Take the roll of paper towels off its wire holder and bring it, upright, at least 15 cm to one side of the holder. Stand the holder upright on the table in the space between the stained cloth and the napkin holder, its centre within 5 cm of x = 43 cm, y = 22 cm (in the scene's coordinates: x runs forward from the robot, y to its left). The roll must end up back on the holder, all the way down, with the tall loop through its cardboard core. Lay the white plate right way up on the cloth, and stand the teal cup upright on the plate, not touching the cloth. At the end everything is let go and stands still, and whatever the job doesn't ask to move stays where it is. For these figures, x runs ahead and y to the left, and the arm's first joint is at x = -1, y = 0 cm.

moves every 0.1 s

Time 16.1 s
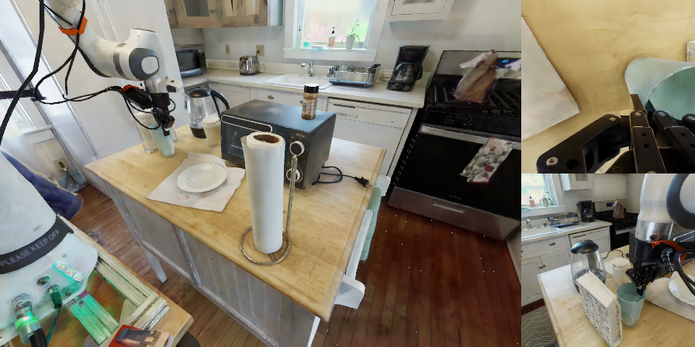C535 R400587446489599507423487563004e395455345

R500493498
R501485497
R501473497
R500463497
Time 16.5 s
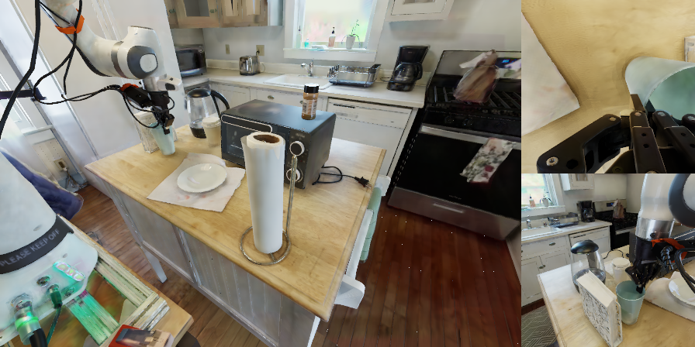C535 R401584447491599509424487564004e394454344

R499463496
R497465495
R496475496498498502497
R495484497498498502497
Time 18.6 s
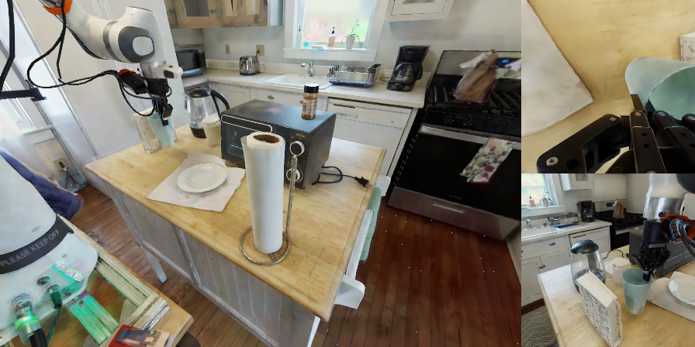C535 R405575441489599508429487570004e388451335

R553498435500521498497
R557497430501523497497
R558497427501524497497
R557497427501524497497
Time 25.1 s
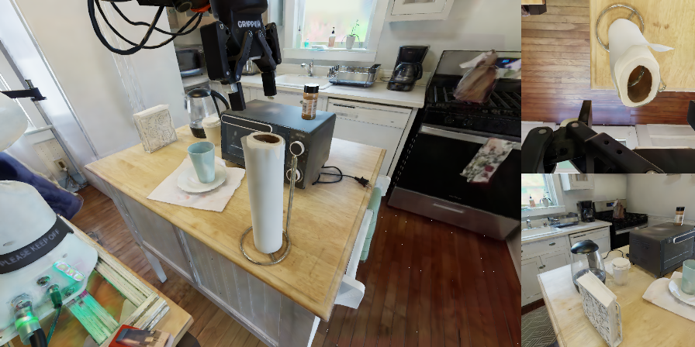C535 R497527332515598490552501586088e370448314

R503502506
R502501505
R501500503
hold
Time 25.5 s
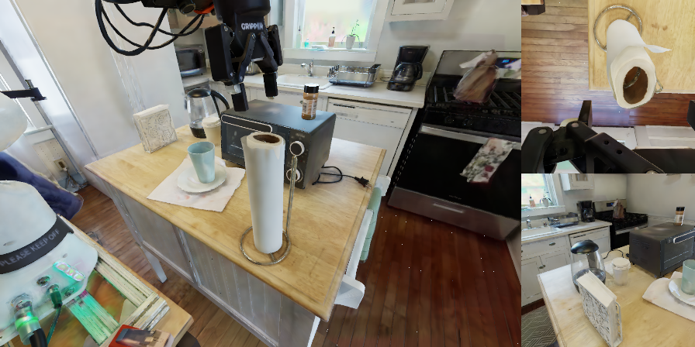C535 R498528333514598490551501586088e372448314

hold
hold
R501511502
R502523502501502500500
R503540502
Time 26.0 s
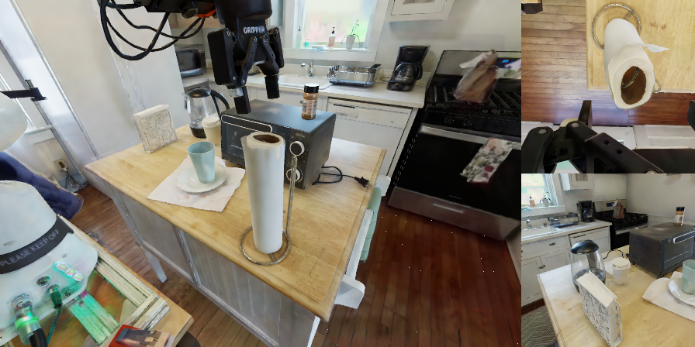C535 R499530334515598491551500586088e373448314

R504552501501503500500
R503552499
R502547497
R502537495
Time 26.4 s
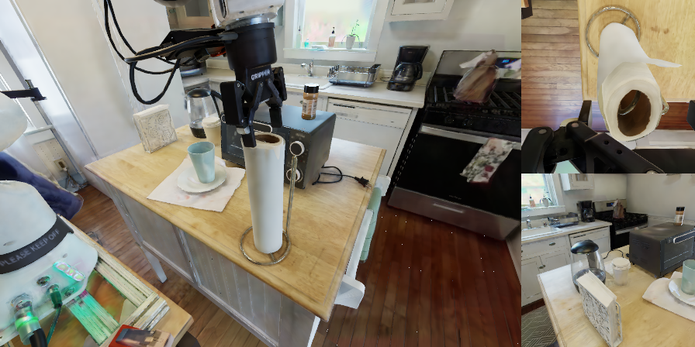C535 R500544335514599492553499585088e378447315

R502530493
R501519492
R500511491
R499505491498501499460
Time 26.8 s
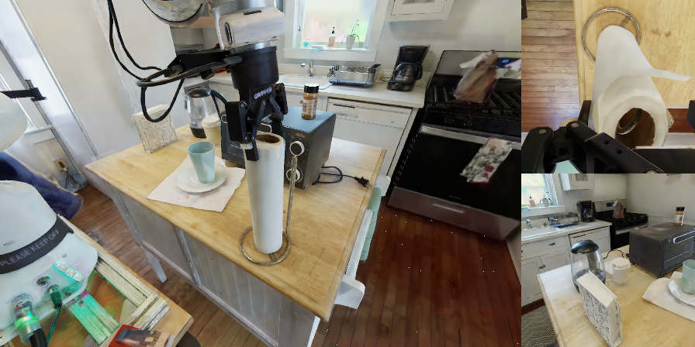C535 R501550335514599492553499585087e381447315

R498502490498501499460
R498502492498501500460
R498501495499501500460
R498500497500501500460
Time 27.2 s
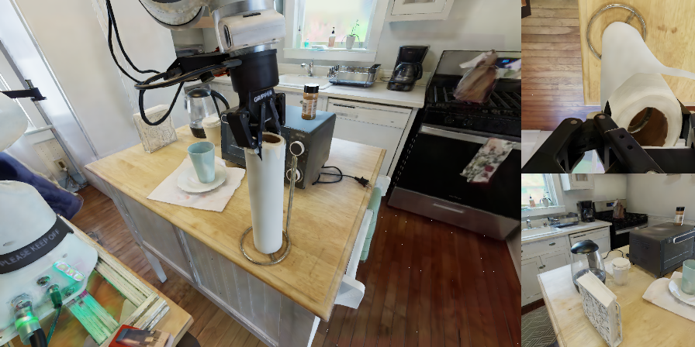C535 R501551333514599491554500584053e381447315

R498499499500500500460
R498489500500500500460
R498478500500500500460
R498465500500500500460
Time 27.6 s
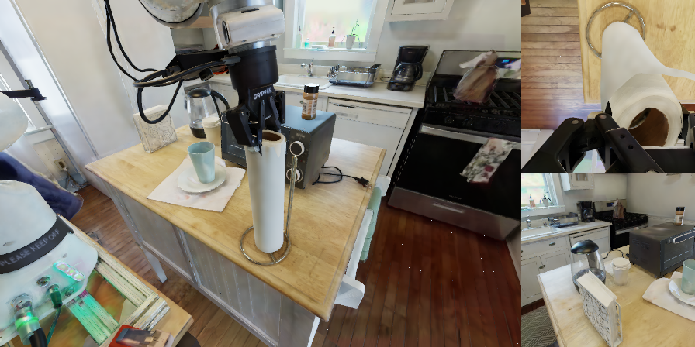C535 R501549333515598491554500584053e379447315

R498455500
R498439501
R498428502
R499419503
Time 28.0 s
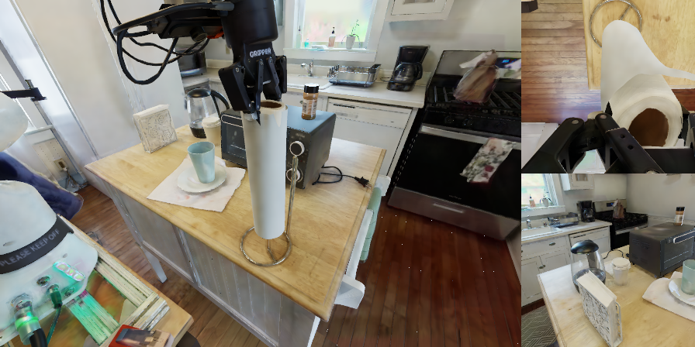C535 R501532332517598489556500583053e374448314

R499415505501498502490
R499415506502497503490
R499416507502496504490
R499417508502496504490
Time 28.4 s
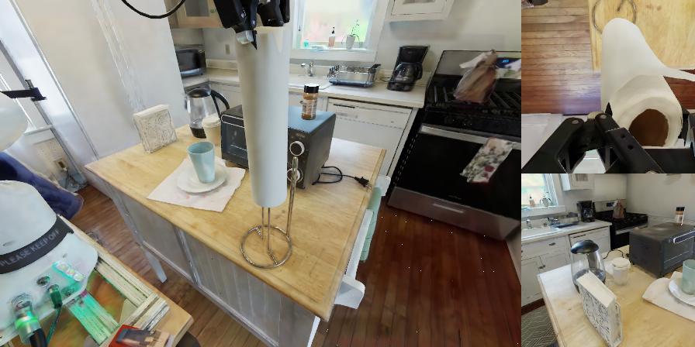C535 R501507331518598488557500582053e371448314

R500417509502496504490
R501421510503495504490
R503425510503495505490
R505441510503495505490
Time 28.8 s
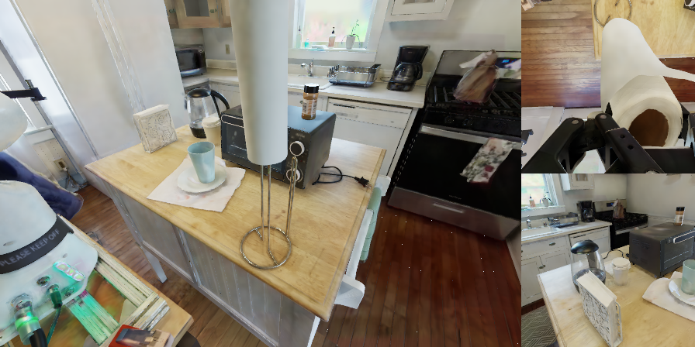C535 R499483330519597488557499582053e373448314

R506455511503495505490
R507474511502495505490
R505487512502495505490
R504495511502495505490
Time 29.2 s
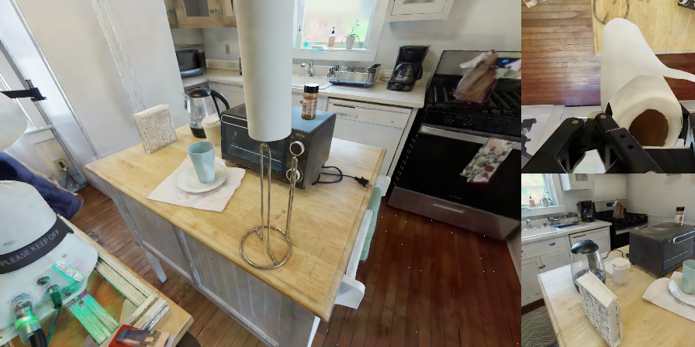C535 R501475331518598488557499582053e378447314

R502498510502495505490
R500497509502495505490
R499497509502495504490
R500496509502496503490
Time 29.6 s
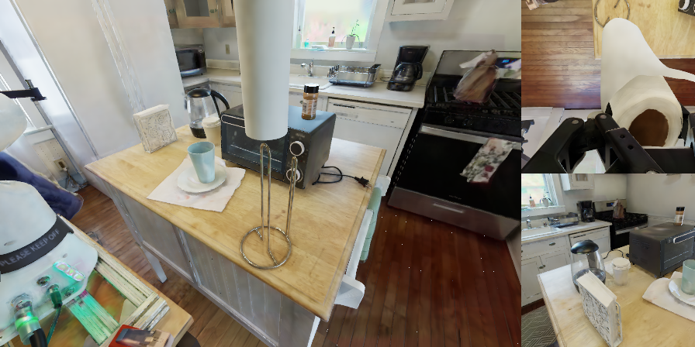C535 R501475332516598489555501584053e380447315

R501497506502498502490
R501498503
hold
hold
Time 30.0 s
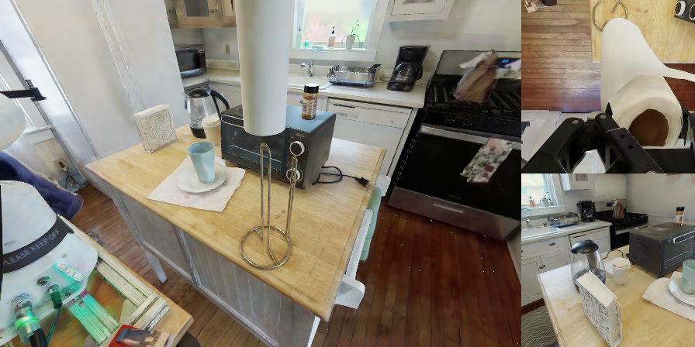C535 R501474333514599491554500584052e382447315

hold
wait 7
R495501511
R492501523
R486502543
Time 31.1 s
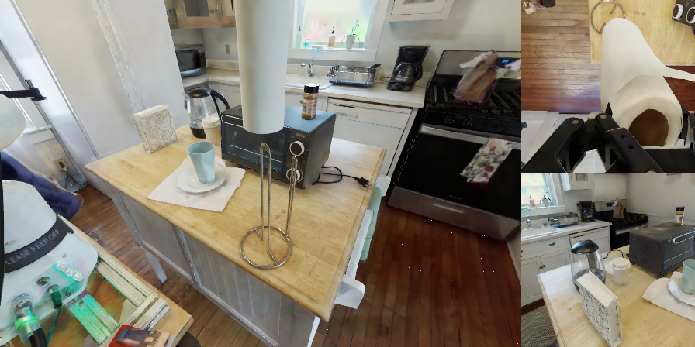C535 R500475337514599491553500585052e382447315

R482503559
R479512569
R478520572
R481536563
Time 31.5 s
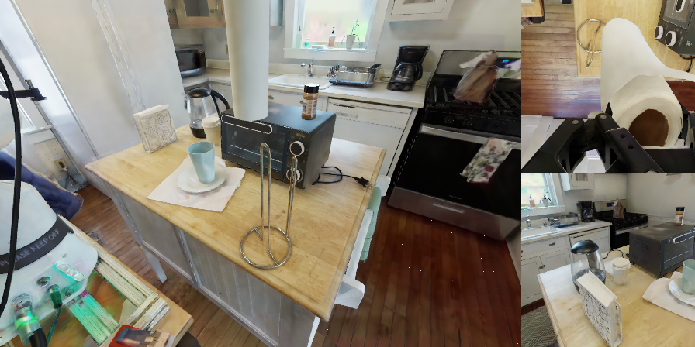C535 R493477357514599491552500586052e381447317

R485549554
R492563538500503498490
R494571526500503498490
R496575513500503498490
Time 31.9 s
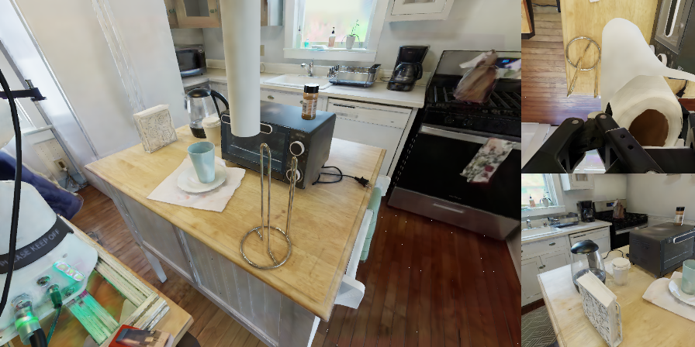C535 R491494370512599490552502586052e380447318

R496576505500503498490
R495575500501502497490
R495575499501502497490
R494574498501502497490
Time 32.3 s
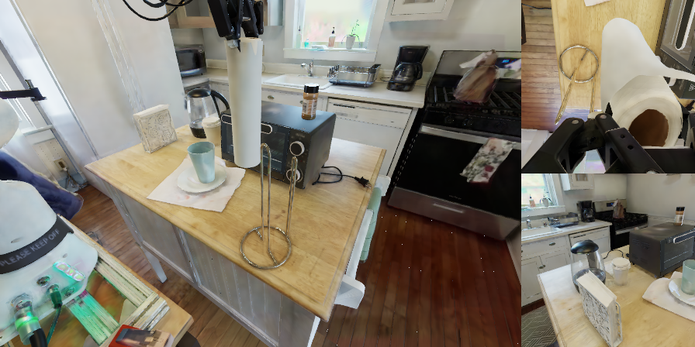C535 R491517371512599490552502585052e379447318

R494574498501502497490
R495571498501502496490
R496569499500502496490
R497560499500502497490
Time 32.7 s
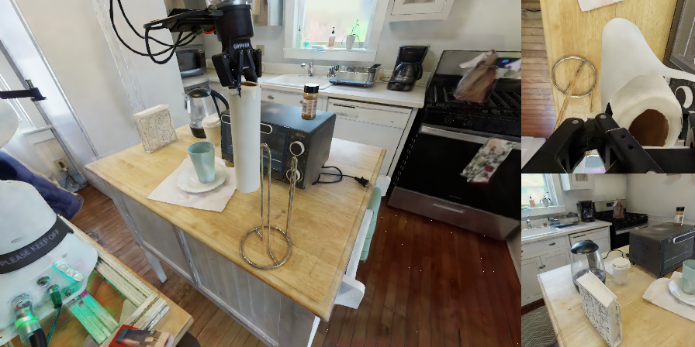C535 R489538371512599492552501585052e380447318

R499551500499502497490
R501540500499502497490
R502532500499501497490
R502520500499501497490
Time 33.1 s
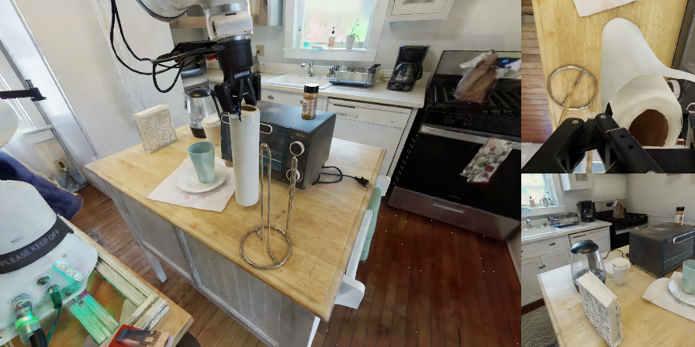C535 R489549371511599492553501585052e382447319

R502512500499501496490
R503506500499501496490
R502504500499501496490
R502503500498501497490
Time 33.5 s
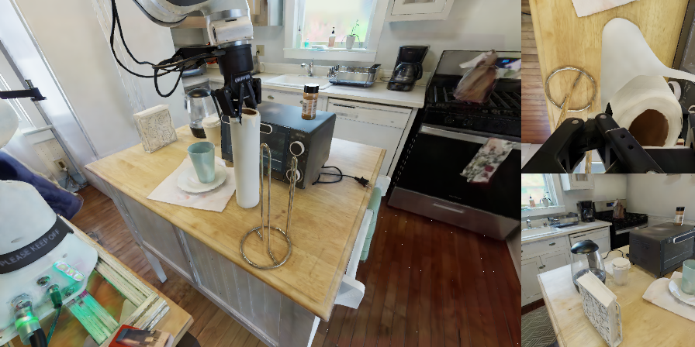C535 R489551371512599492553500585052e383447319

R502503500498501497490
R501503500499501497536
R501503500499501498536
R500501498500500499536
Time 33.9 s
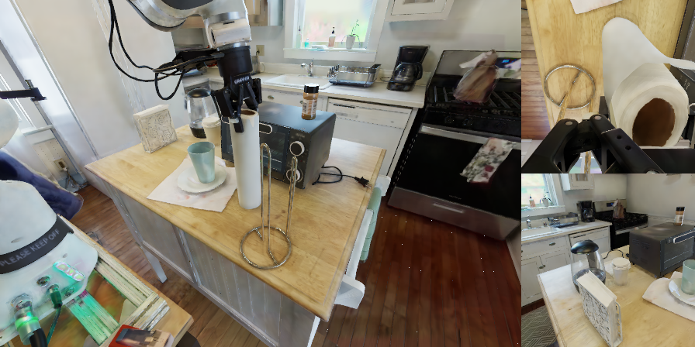C535 R489552372515599491554500584065e383447319

R500500498500500500528
R500499498500500500518
R500499498500500500508
R500499498
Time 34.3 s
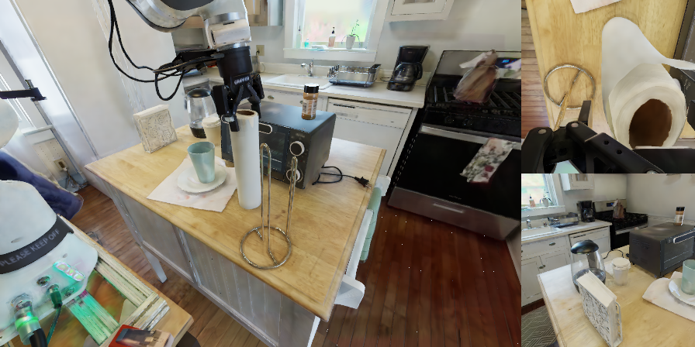C535 R489552371515598491554500584088e383447319

R500499498
hold
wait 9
R498489501
R497478502
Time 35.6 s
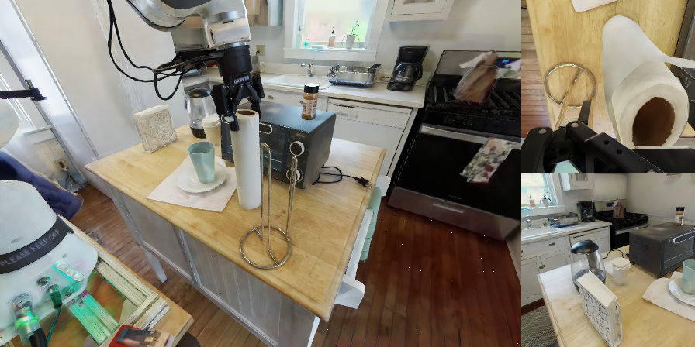C535 R490551371515598491554500584088e381447319

R495462501500501501500
R493450500500502501500
R496452492500506502495
R500460483501510502495
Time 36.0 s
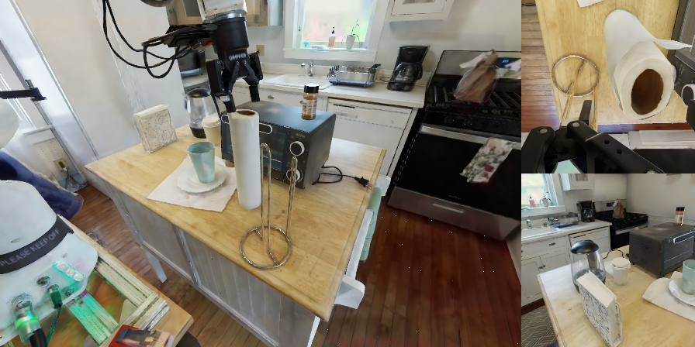C535 R489538369517598489556499583085e376448317

R506470465501517503486
R512476450501523503490
R516482437502527503478
R518485431502529502487
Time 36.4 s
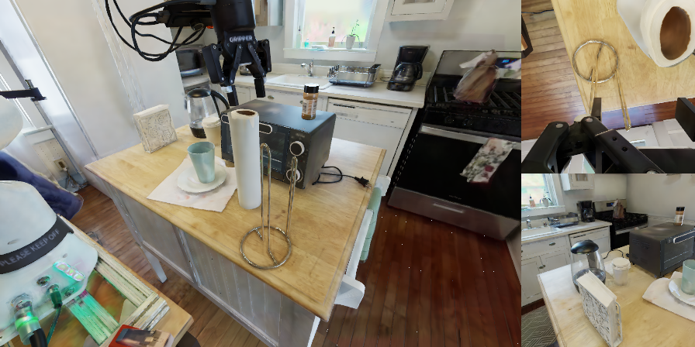C535 R493531354514598487571499570066e374448316

R517490434501527502478
R515493439500525502488
R512495454500520502485
R510497466499515502495
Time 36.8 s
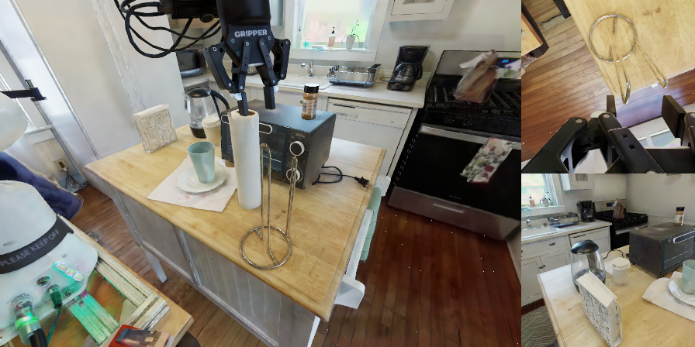C535 R497530335511598486585498553046e374448315

R507498481499510502500
R505499492499507502500
R504500497499505502500
R504499499499504502500
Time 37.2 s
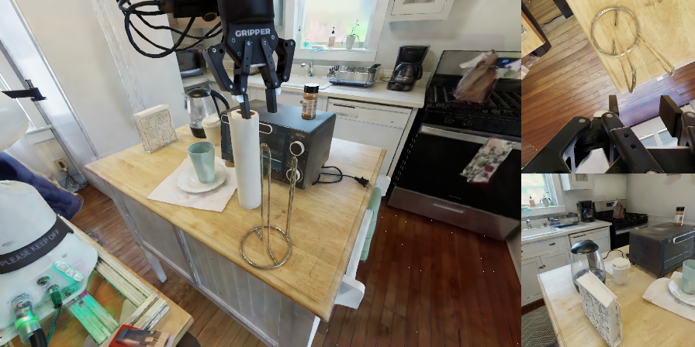C535 R498529332510598486587498549044e375448315

R504499499499503502500
R504499499499503502500
R504500500499503502500
R503500500
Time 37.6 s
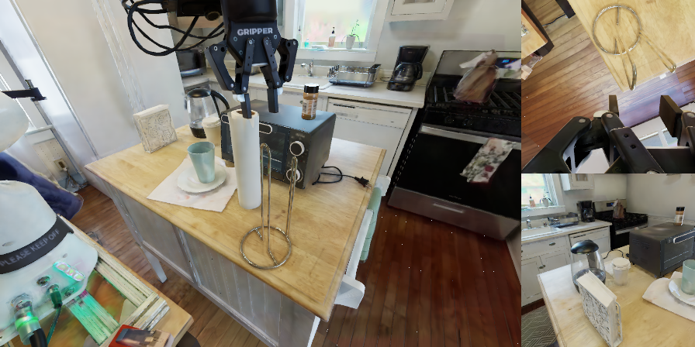C535 R498529331509598484588500547044e376448315

R502500501
R501500502
hold
hold
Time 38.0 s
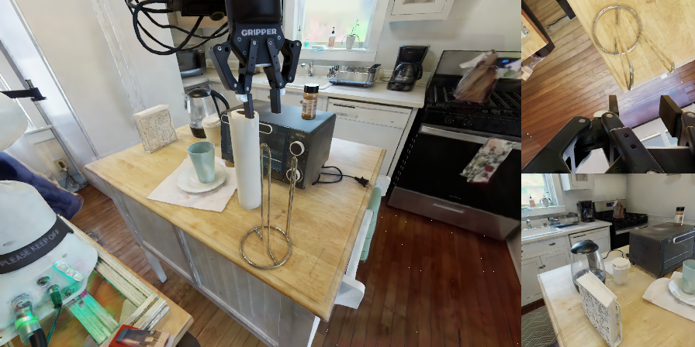C535 R499529332508598484589500546044e378447315

hold
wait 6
R499510499
R499519499
R500532499500501500500
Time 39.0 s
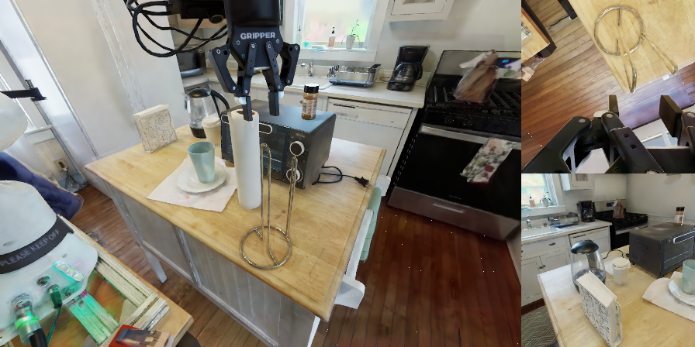C535 R498531332507598484589501546044e378447315

R503541499
R505543498
R506541497
R506535497
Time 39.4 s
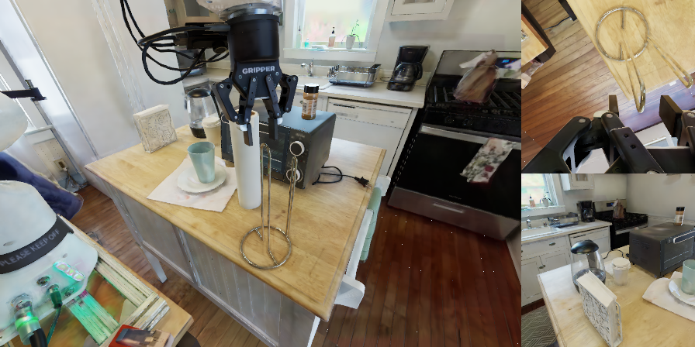C535 R498542331506598484589502545044e381447315

R506529497
R506520498
R505512499
R505507500501501497460
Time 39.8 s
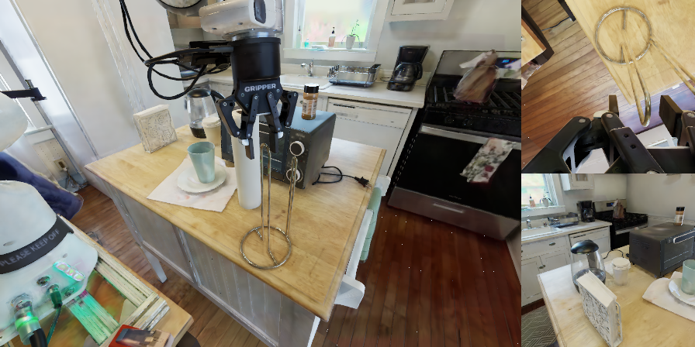C535 R499547330506598484589502545043e382447315

R505505500501501497460
R504505500501500498460
R503505499501500498469
R503504499501500498479
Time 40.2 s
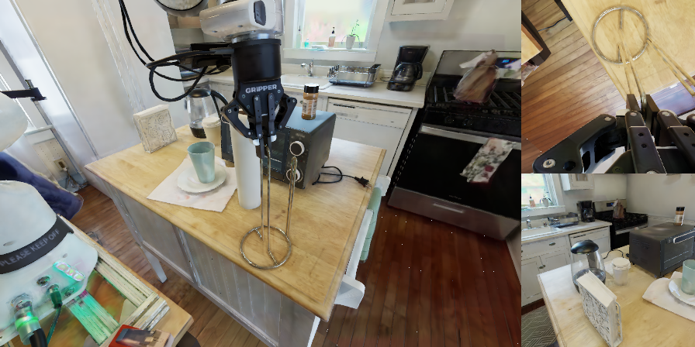C535 R500547331507598484589501545008e382447315

R502503499500500499490
R500493499500500500494
R500483499500500500494
R500469499500500500494
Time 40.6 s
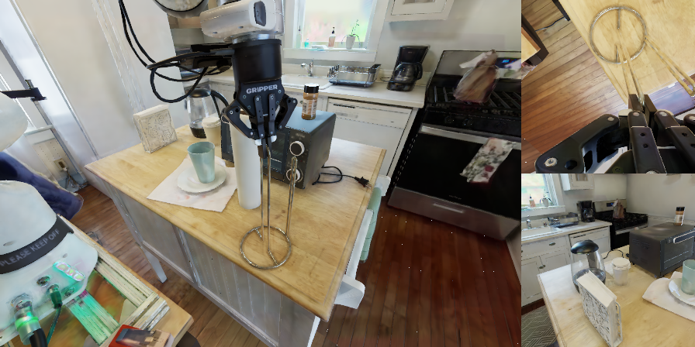C535 R500547331508598484589500545006e382447315

R499456499
R499453499
R498456500
R497468500
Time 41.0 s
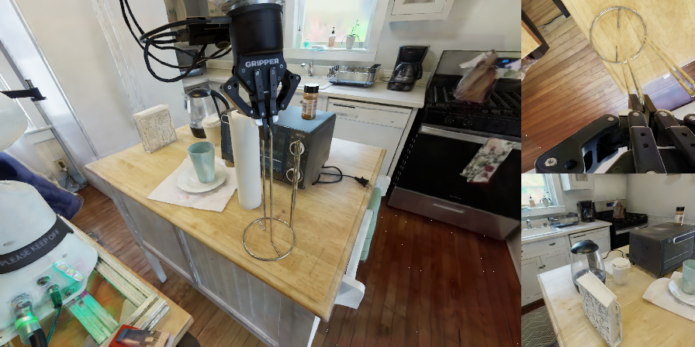C535 R501537330509598484590499544006e379447315

R497479501
R497487502501498502494
R497489502501498503494
R497490502501498503494
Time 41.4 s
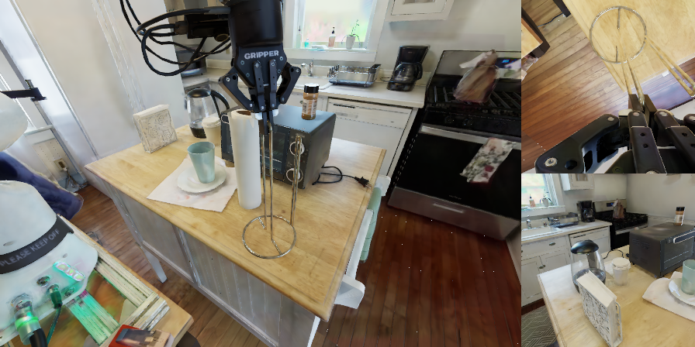C535 R500536330509598484590499544006e379447315

R497489502501498503494
R498490503
R499493503
R499497502
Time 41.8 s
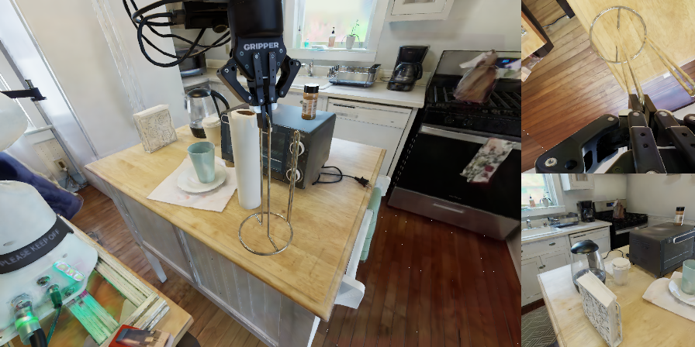C535 R500533330508598484589500545006e379447315

hold
hold
hold
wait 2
R491493502
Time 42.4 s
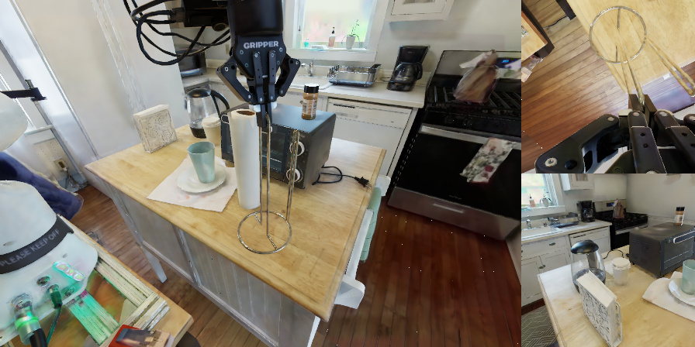C535 R500533330507599485589501545006e378447315

R481486505
R464471510
R449458514
R437451517500497498494
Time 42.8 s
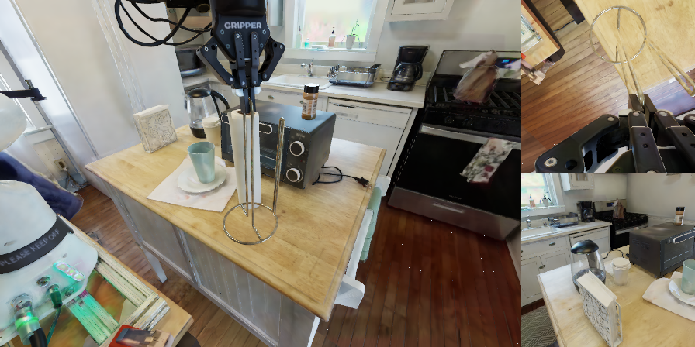C535 R491525332505599485589502546006e371448313

R430450517499496497494
R435460514499494497494
R442470511499493497494
R448480514499492497494
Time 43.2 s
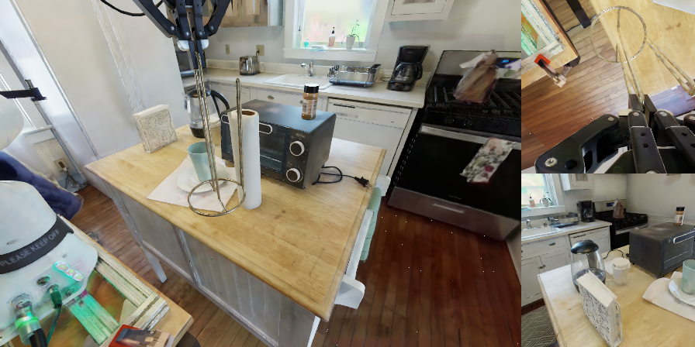C535 R473511337507599486586501551006e354452309

R450485519499491498494
R446489534499490498494
R442491546499490498494
R441495556499490498494
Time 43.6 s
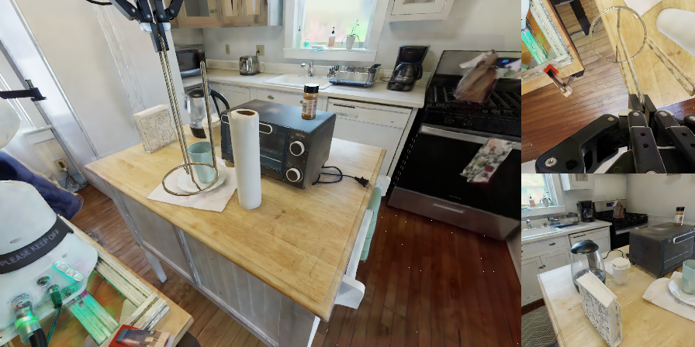C535 R456506348509599488579501561006e344457305

R443498560498492498494
R447501563498494497494
R451503564498496498494
R453504566498496498494
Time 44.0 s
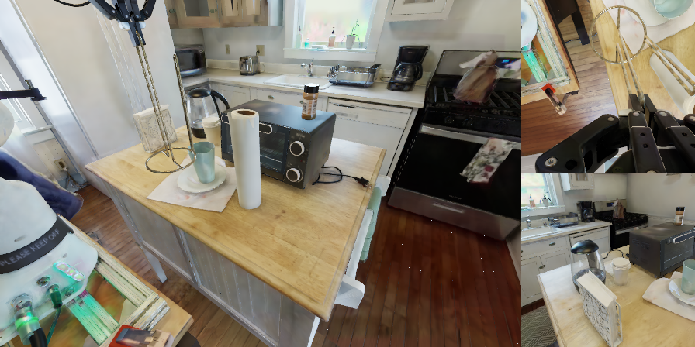C535 R438505368511599489571500570006e339460303

R455502567499497498494
R456500568499497498494
R457499570499497499494
R457500571499497500494
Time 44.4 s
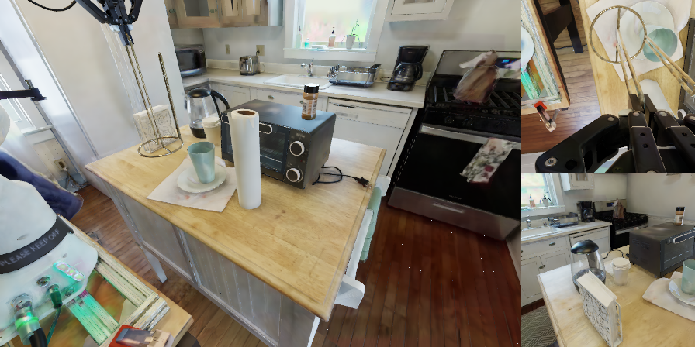C535 R422506388513599490565499576006e340460304

R458500573498497500494
R458500574498497500494
R457500576499497501494
R457504576499497501494
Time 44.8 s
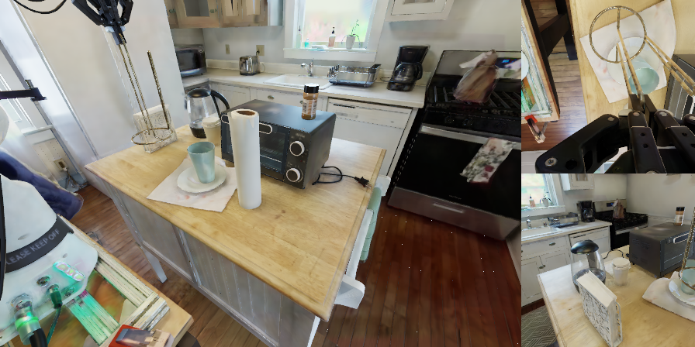C535 R406506408515598490558499581006e345457309

R458508576500497501494
R463522572500498501494
R469534568501498500494
R480550555
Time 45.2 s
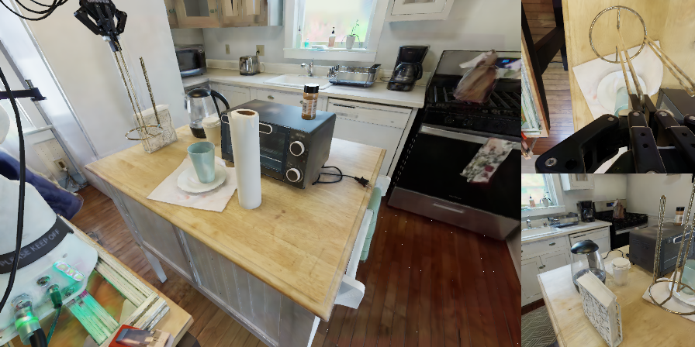C535 R391513427514599491553501585006e353453317

R489561544500501499494
R498569529
R503575518501503498494
R506570510501503498494
